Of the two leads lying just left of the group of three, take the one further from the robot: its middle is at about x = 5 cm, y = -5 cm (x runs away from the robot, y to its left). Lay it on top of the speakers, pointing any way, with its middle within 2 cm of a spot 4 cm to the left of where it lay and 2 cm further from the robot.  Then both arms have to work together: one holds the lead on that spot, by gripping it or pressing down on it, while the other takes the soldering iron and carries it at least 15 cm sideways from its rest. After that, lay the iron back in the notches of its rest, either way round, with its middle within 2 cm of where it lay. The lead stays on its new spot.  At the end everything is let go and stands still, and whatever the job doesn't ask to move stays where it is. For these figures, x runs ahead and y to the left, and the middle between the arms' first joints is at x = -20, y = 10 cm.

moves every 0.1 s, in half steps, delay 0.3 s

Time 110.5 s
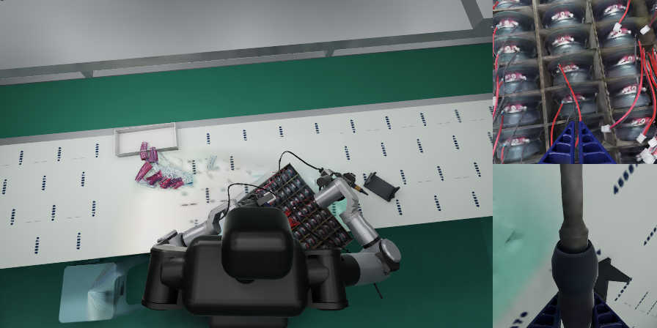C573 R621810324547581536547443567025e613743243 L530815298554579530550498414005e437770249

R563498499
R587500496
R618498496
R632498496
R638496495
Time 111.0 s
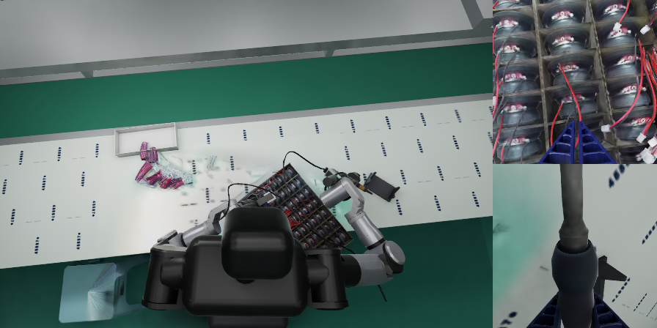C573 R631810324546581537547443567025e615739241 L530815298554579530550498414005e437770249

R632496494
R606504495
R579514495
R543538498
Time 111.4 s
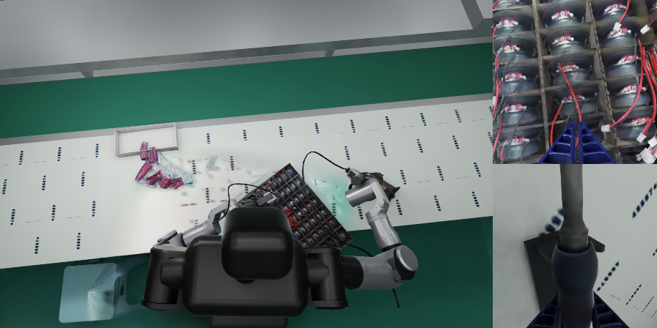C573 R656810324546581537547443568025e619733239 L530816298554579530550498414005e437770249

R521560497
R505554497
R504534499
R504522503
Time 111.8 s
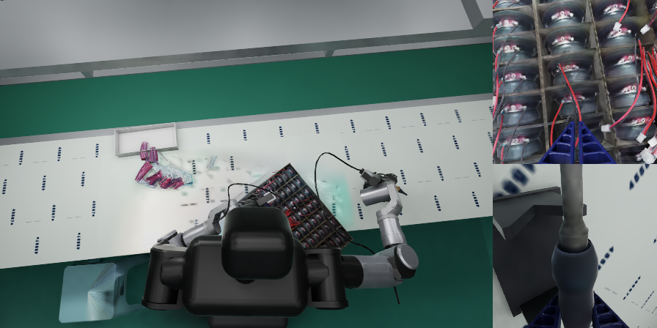C573 R667818324546581537547442567025e619733241 L530816298554579530550498414005e437770249

R502518500
R502508500
hold
hold
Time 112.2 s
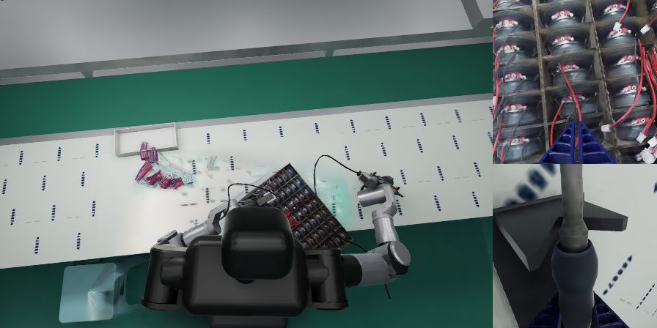C573 R667823324547581536547443567025e616737242 L530816298554579530550498414005e437770249

hold
R500500500500500500530 L500498500500500500514
R500500500500500500530 L500498500500500500510
R500500500500500500524 L502498502502500498506
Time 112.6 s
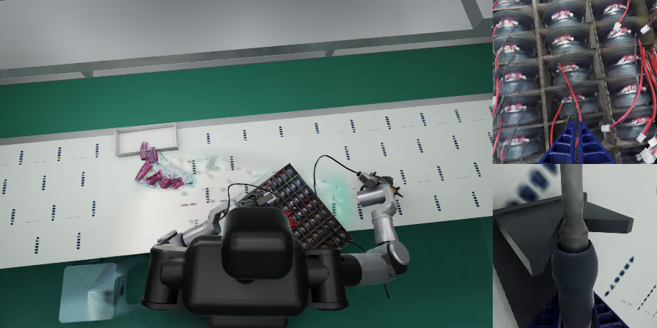C573 R667823324547581536547443567025e616738243 L530816298554579530550498414005e437770249

R500500500500500500505 L502496502
L502496502
L502496502
L502498502
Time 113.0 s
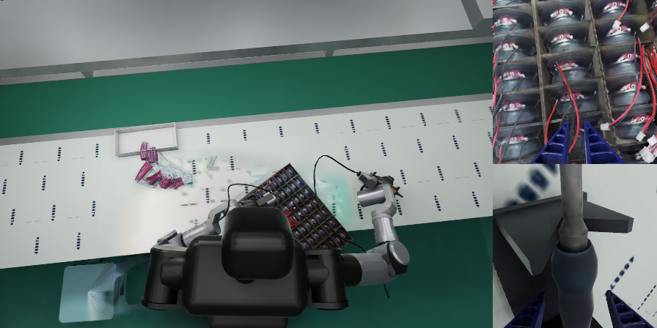C573 R667823324547581536547443567053e616738243 L529816298554579529550498414015e436770249

R495490495 L502488502
R489482490 L502480502
R476456481 L492464497500500500504
R465436473 L483450492e481492522
R460428472 L472448486500500498511e469490520
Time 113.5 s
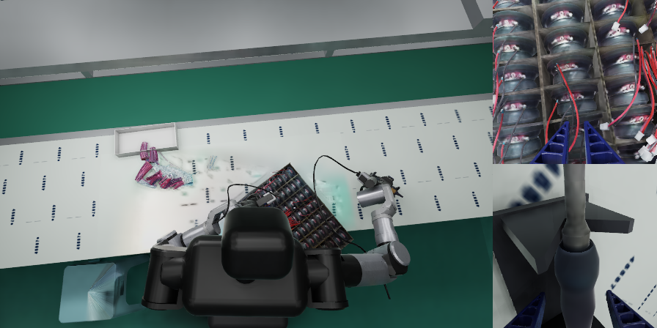C573 R666822323546581536547443567053e617736240 L529814298554579530550498413015e435769249

R458428470 L466450481502500500509
R469448479 L476466484500500500508
R479468489 L485478492
R491486493 L490492497
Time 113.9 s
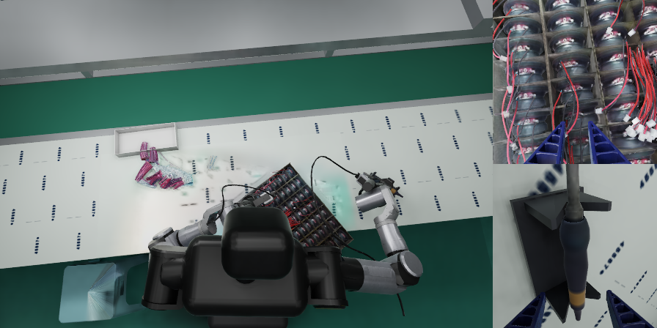C573 R659808317547581536548443567053e621729233 L524804295554579530550498414026e432768251

R498494498 L496498499
hold
hold
hold
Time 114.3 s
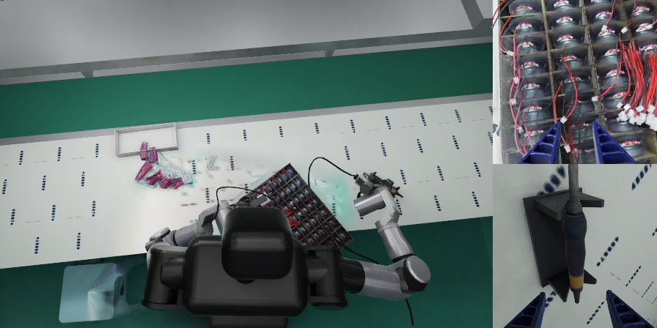C573 R656805315547581536547443567053e623725230 L522802294554579530550498413029e430768251

hold
hold
hold
hold
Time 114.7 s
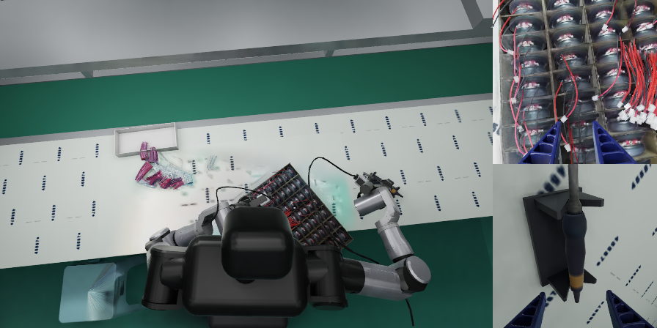C573 R656805315547581537547443567053e623725230 L522802294554579530550498414029e430768251

hold
hold
hold
hold
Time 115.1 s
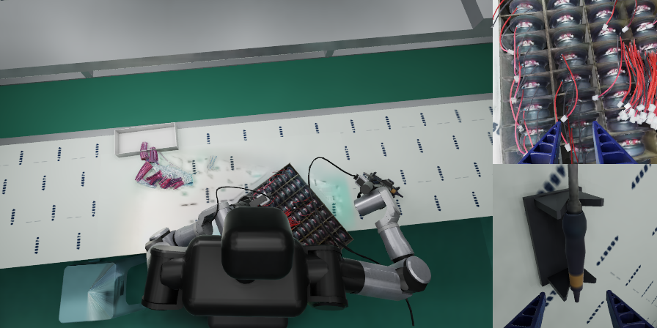C573 R656804315547581536547443567053e623725230 L522802294554579530550498414029e430768251

hold
hold
hold
hold
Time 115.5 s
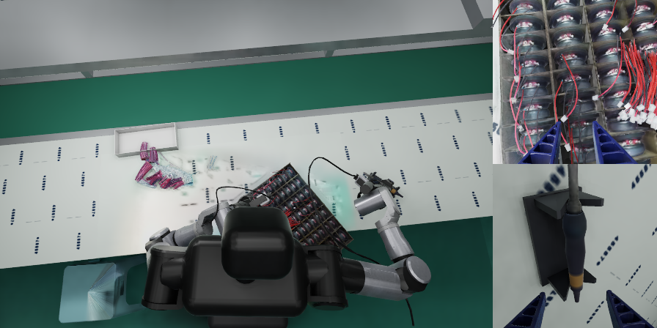C573 R656804315547581536547443567053e623725230 L522802294554579530550498414029e430768251

done
